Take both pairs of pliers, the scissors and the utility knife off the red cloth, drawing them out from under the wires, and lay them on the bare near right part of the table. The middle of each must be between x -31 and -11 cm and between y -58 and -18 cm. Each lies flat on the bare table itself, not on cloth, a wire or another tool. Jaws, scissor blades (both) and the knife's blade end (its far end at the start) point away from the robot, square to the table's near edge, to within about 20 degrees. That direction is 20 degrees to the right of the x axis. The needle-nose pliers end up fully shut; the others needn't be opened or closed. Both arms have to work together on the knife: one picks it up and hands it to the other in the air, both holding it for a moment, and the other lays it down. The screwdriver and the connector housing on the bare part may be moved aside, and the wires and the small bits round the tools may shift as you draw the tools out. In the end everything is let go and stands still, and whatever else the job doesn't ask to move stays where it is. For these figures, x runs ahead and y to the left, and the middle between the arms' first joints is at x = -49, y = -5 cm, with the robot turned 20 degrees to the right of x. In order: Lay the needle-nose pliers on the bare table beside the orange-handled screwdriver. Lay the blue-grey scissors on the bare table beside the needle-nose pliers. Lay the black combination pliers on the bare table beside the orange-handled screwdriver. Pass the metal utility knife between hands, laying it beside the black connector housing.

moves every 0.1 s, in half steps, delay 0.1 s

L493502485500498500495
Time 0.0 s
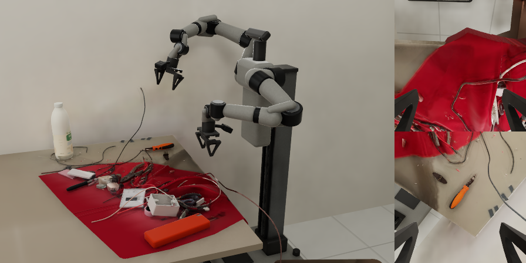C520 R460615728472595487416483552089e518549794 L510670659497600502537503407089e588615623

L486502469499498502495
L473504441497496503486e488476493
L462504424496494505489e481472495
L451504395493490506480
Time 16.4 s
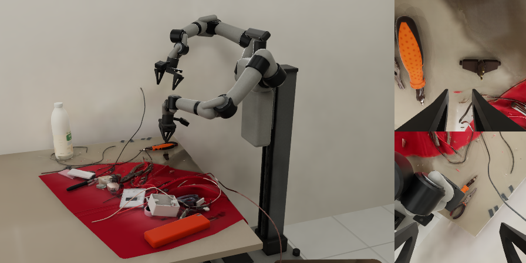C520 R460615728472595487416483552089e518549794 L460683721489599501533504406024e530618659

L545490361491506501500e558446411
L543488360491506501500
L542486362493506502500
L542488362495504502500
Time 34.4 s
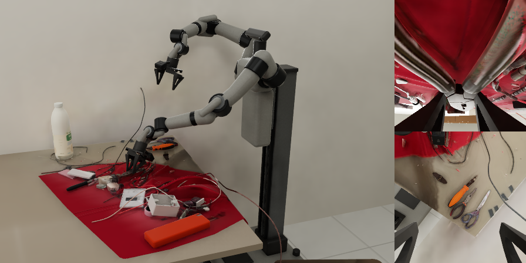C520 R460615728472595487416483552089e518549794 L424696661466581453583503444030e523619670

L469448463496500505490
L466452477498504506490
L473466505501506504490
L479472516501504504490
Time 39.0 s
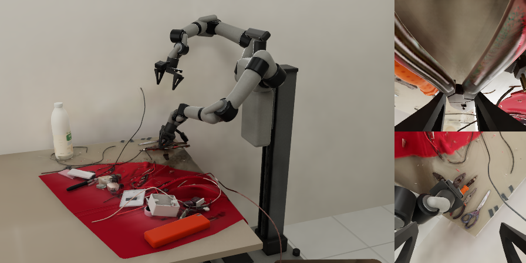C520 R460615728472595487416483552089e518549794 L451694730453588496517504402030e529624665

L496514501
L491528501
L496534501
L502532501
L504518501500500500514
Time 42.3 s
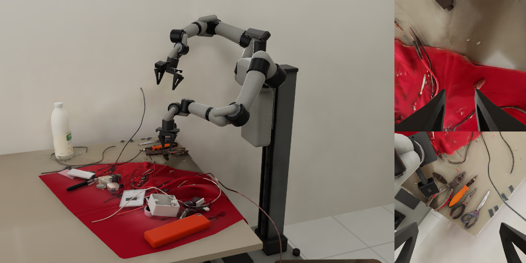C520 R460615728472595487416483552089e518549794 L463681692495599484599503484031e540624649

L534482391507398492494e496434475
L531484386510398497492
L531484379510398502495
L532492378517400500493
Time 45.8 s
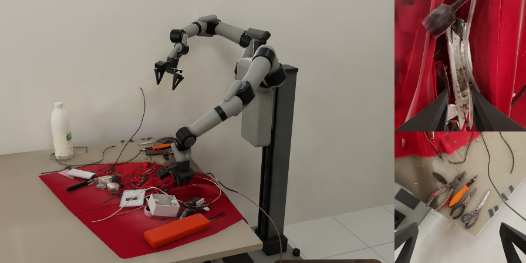C520 R460615728472595487416483552089e518549794 L482696624491598517451481585026e543598639

L491496507
L490494503
L494498504
L496498505
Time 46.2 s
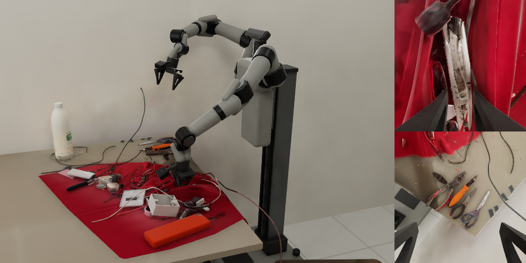C520 R460615728472595487416483552089e518549794 L482697625491598517451481585026e542598641

L497498503
hold
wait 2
L499506504
L499510504
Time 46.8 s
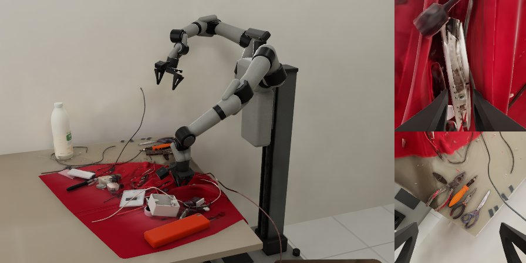C520 R460615728472595487416483552089e518549794 L481696625491598517451480585026e541598641

L500514506
L501516503
L505520504e489504513
L507520505e489502513
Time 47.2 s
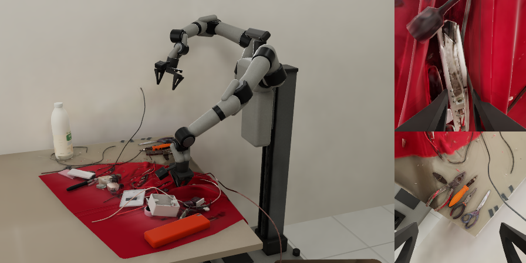C520 R460615728472595487416483552089e518549794 L480697625490598517451480585026e541598641

L507518505501500498495
L509518505501500498495
L509518505
L511518506
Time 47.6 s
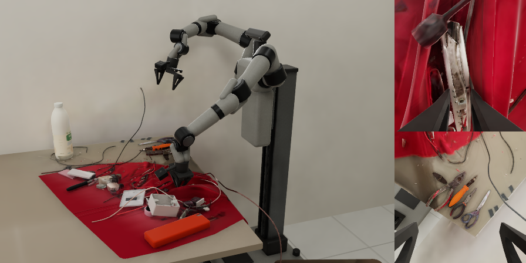C520 R460615728472595487416483552089e518549794 L480697625489598517451480585021e539598643

L510518508
L510518508
L510518508
L511518506
L511518506
L511518506
L511508506
L511498506
L511502506
L506504500
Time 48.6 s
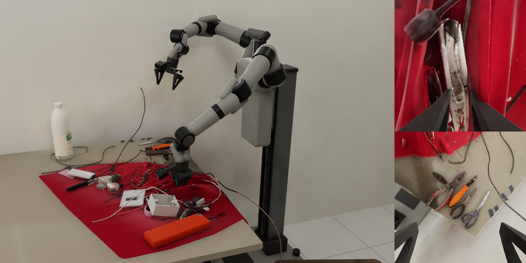C520 R460615728472595487416483552089e518549794 L480697626490598517452480585021e540597643

L506510500
L509512499
L510516502
L510520502e492506510
L510518502e492506510
L510518502
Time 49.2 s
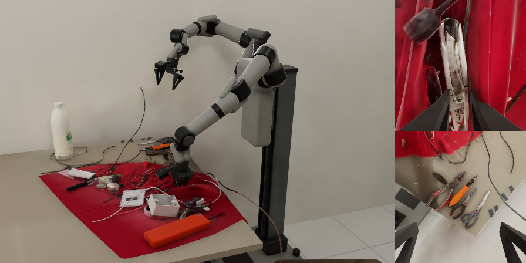C520 R460615728472595487416483552089e518549794 L480697626489598518452480585021e539597643

L512520502
L512518502
L511518504
L512518502
L512518502
L511520504
L508506501501502498506
L505494498501502498506
L507496498
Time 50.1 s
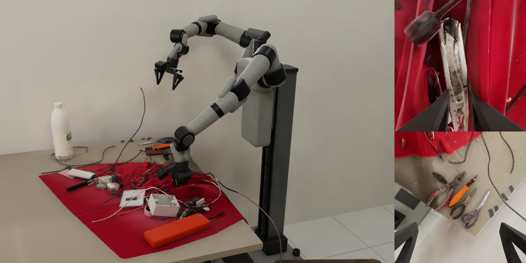C520 R460615728472595487416483552089e518549794 L480697625489598517452480585024e539597644

L507498498
L505500498
L504500499
L504500499
hold
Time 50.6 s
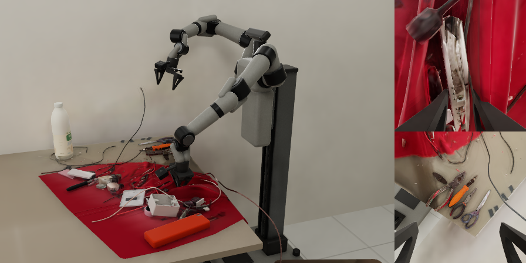C520 R460615728472595487416483552089e518549794 L480697625490598518452480585026e539596644

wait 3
L503502499
L503504499
L501508498
L501512498
L501516504
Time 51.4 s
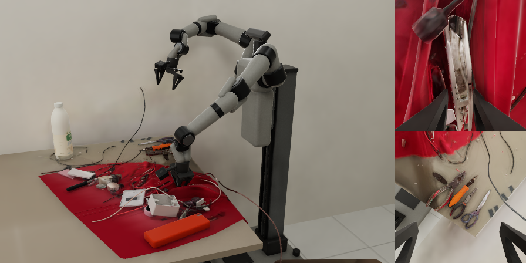C520 R460615728472595487416483552089e518549794 L481697624490598517452480586026e539597644

L501518509
L502514507
L501510504
L501510504
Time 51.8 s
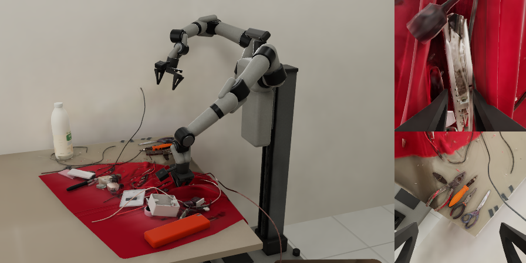C520 R460615728472595487416483552089e518549794 L481699625491598517452480586026e538597644

L501510503
L501510503
L501508503
L501508503
L501508503
L499506504
L498504506
L498508506
L499512508
L500512506502500501495
L500512506502500501495
L502512507
L502512505
L502512505
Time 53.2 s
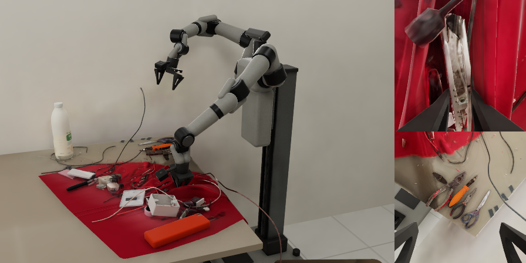C520 R460615728472595487416483552089e518549794 L480699625490598518452480585022e538597644

L504512506
L504512506
L505512504
L504512506
L504512506
L502504505501500498505
L499496504501500498505
L499496504
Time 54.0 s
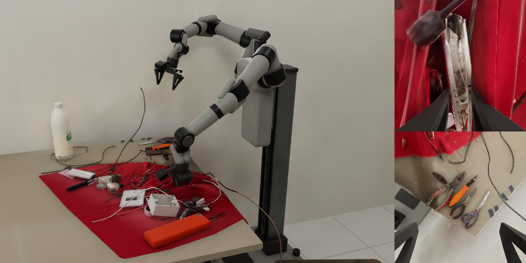C520 R460615728472595487416483552089e518549794 L480699625490598518452480585023e538598644

L497496508
L497502508
L499506504
L498508506
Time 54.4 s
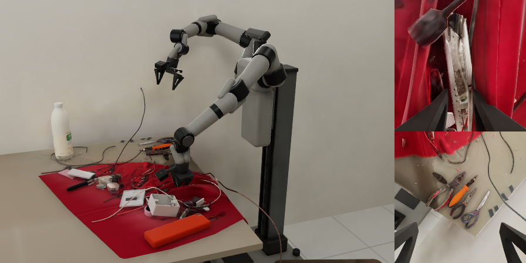C520 R460615728472595487416483552089e518549794 L480699625491598517452480585026e538598645

L500510506
L502510507
L502510507
L502510507
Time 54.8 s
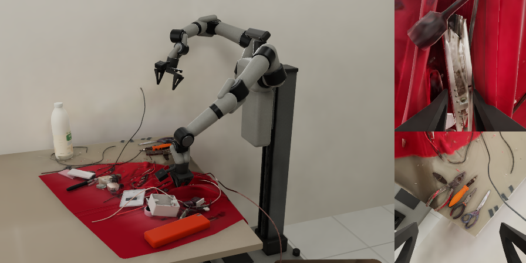C520 R460615728472595487416483552089e518549794 L480699625490598517452480585026e538598645

L504510508
L504510508
L502508505
L502508505
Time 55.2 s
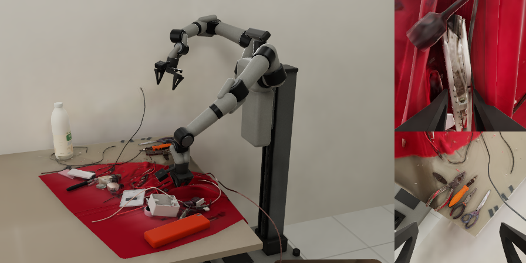C520 R460615728472595487416483552089e518549794 L480699625491598517452480586026e537598645

L504508506
L502510505
L501512503
L502512505501498498495
L504510506500498500495
L504508506
L502506505
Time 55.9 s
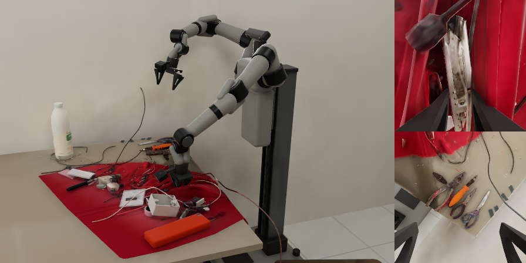C520 R460615728472595487416483552089e518549794 L480699625490598517451480585024e537598645

L503506503
L500500500
hold
hold
hold
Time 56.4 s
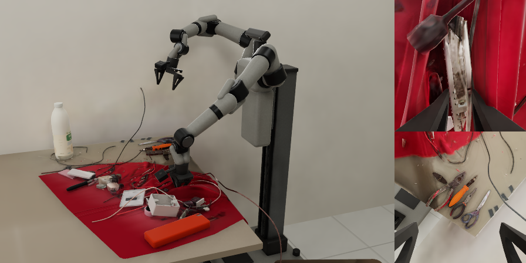C520 R460615728472595487416483552089e518549794 L480699625490598517451480585024e537598645

hold
L499504502500500500476
L499506502500500500476
L501506503500502500477
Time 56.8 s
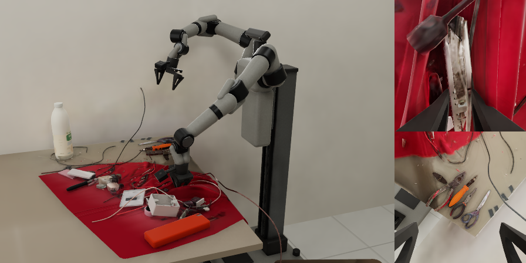C520 R460615728472595487416483552089e518549794 L480699625490598517451480585023e537598645

L503504503500502500477
L510492502500500500477
L516478502
L523462502501506498490
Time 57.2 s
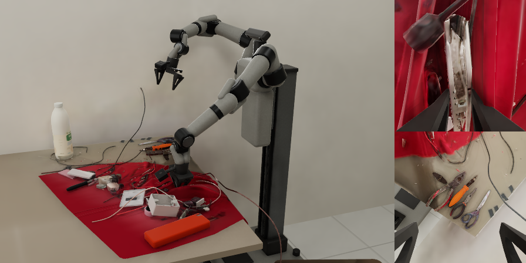C520 R460615728472595487416483552089e518549794 L480699626489598517452479585023e539597644

L524450498498512499490
L512426491497512501490
L497410486499506502490
L463418484499510508490
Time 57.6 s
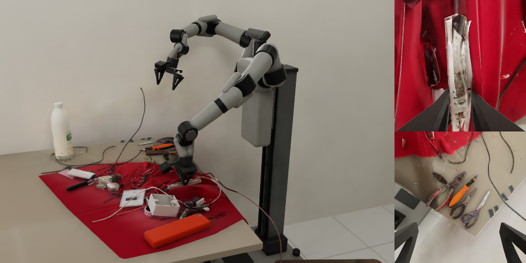C520 R460615728472595487416483552089e518549794 L485690627492598519458480589022e543590640

L441436493501516515490
L439460503502516513490
L449472511503514510490
L468480505500508506490
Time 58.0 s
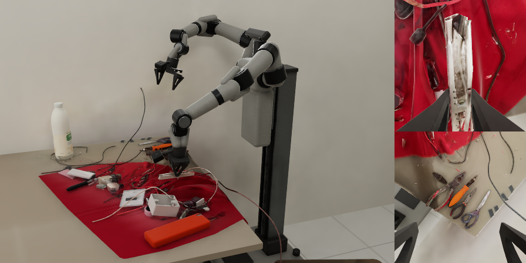C520 R460615728472595487416483552089e518549794 L476681625487597520468477592022e541586642

L487486502
L496490499
L496490499
L495490496
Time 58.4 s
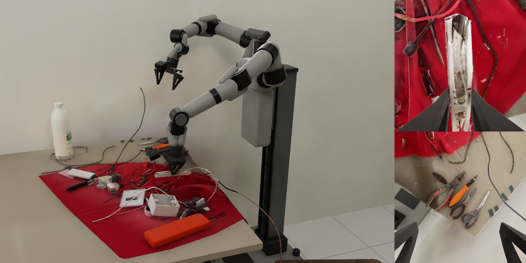C520 R460615728472595487416483552089e518549794 L474680626486597521471476593022e540586644

L495490496
L496492499
L498494499
hold
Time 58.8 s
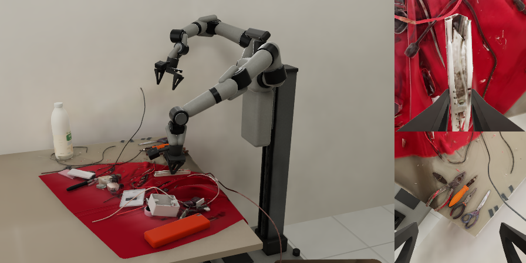C520 R460615728472595487416483552089e518549794 L473679626486597521471476593022e540586644

hold
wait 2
R499514496505486498500 L495500513
R501528492511472493500 L492500527500504500490
R505556487520452486488 L482500555503508499490
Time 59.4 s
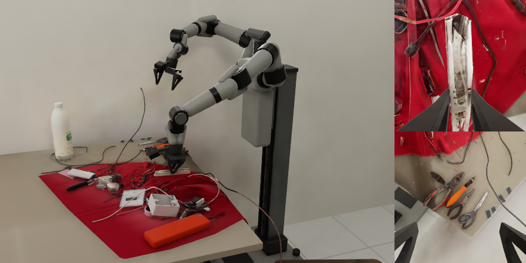C520 R459615728472595487414481547089e517550793 L473678627486597520471476593022e539585644

R507578481528436481488e463524474 L477502575501510498490
R510590474532428478484e475508457 L468502603501516498490
R511580470531424479491 L465502619503518497490
R510564455529422485487 L460502622503518497490
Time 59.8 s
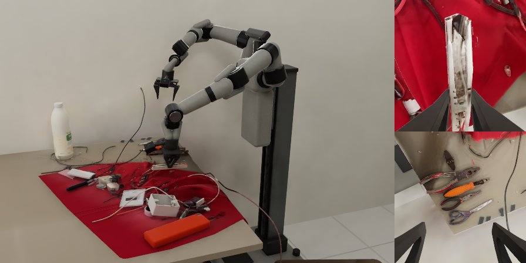C520 R460632725490600498400490499070e510555788 L468678643489597522477476594022e536586647

R512562451530422488491 L462502622501518496490
R525566437525420501491 L465502624501516496490
R530566430519420513500 L464502621503516497490
R540562419515418518493 L470504604503514497490
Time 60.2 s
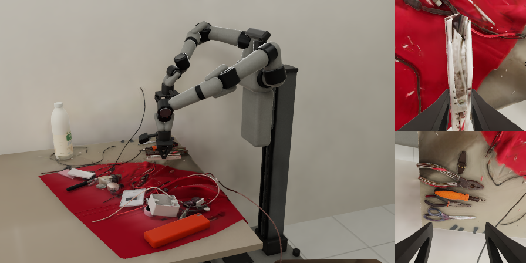C520 R462643717492599512413499451057e507555778 L461678663494597523487477596022e530587655

R548560411517416519495 L477506587503512497490
R546558408515416518493 L488508557501508498490
R543558411515416516495 L491506537e485496541
R531558420516428521500e503512411 L496506518e490492533
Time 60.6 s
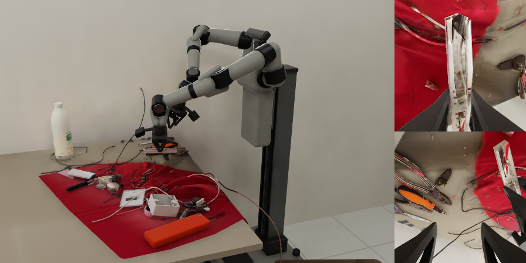C520 R470657698469594511462498407047e504558764 L456678682498597525494475597022e523589665

R519560424514440524500e505520404 L495500509
R511548440510454521500 L491494507
R507536451505466515500 L495500502
R502520477504484508500 L499502504
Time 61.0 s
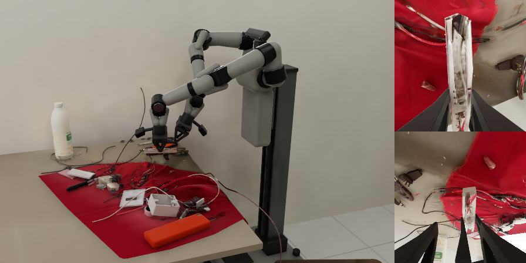C520 R474667685452588504500505400046e504561749 L456678683498597524494475597022e522588669

R501510496 L499502504
hold
hold
hold
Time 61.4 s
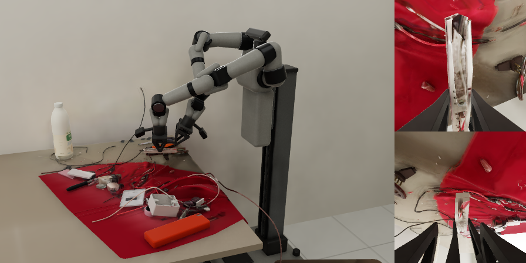C520 R474669684450587503504506400046e504563746 L456678683497597524494475597022e522588669

R493514495
R488526493499502502500
R486538497
R487542495
R484536496499502502494
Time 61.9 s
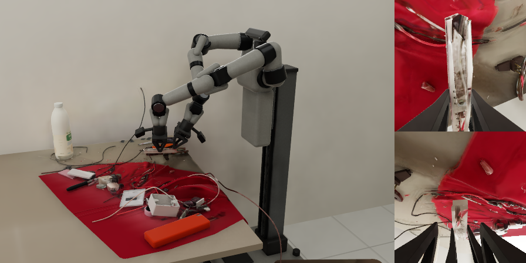C520 R471674683450586504503506400046e503567744 L456678683497597525494475597022e522588669

R488532498500500500494
R497518497498498499460
R498506499498500499460
R500502500500500500475
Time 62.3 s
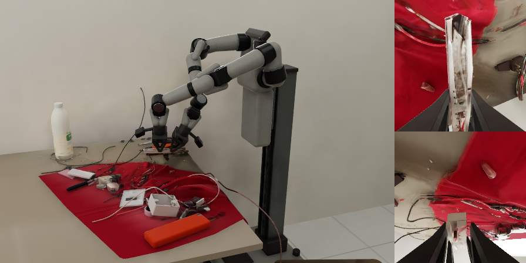C520 R469679683449586504502506400024e501571743 L456678683497597525494475597022e522588669

R502502501500500500481
R501500498500500500481
R503502499499500497481
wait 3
L500500500501502498523
L500500500500502500523
L495478496500502500520
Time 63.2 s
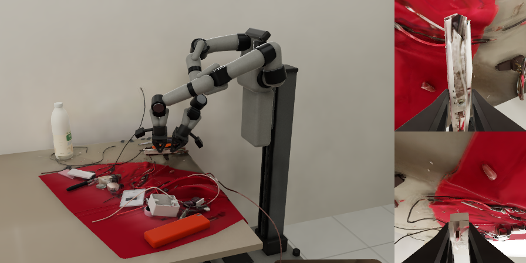C520 R469679683450586504503506400019e501572743 L456678683498597525495475597032e522588669

R497496501 L493458485
R518500504 L495442456
R538506507 L506440438
R555514531500492500490 L528454406
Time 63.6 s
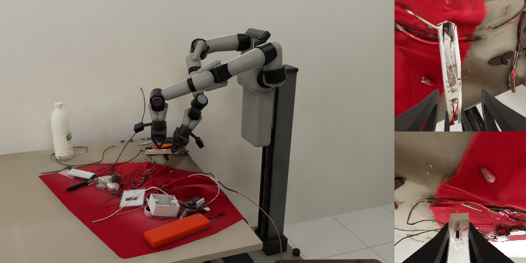C520 R471680683450587503503505400019e501572743 L456671682498596527496473596044e523584668

R553520558498484499490 L543466388
R556526586496476501490 L542478398494496498500
R548526607493474502490 L531486422494496498500
R538542593496480501490 L516492463
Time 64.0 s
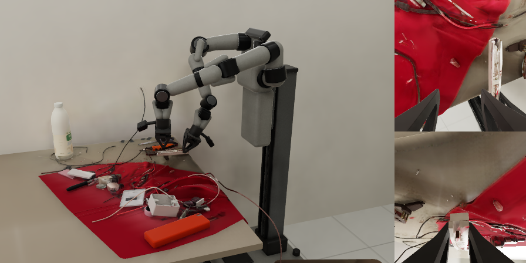C520 R484686697451587494517503401019e501570747 L462664665497596526495474596044e530578659

R520552563496488501490 L509498486
R506550525496494501490e477552521 L506500489
R500546513e479554522 L504500489
R494538511 L503500486
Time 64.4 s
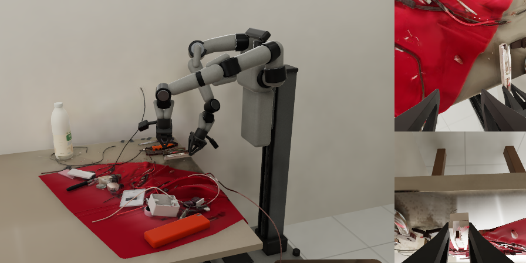C520 R489695708452587488527501404019e498575752 L463663664498596526495474596044e531577657

R493532506 L503500486
R496516501499502502515 L503500491
R500504500500500500515e492516523 L501500492
R499498497500500500513e494510521 L500500494
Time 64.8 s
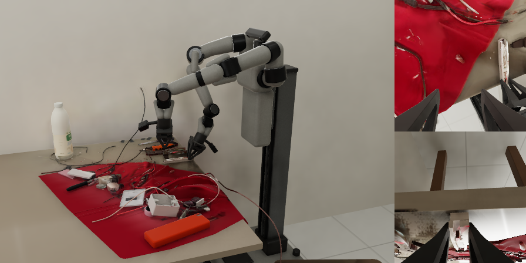C520 R487701709452587488525500403025e496582754 L463663663498597526495474597044e531577657

R499502508
R504502506
R503502503
hold
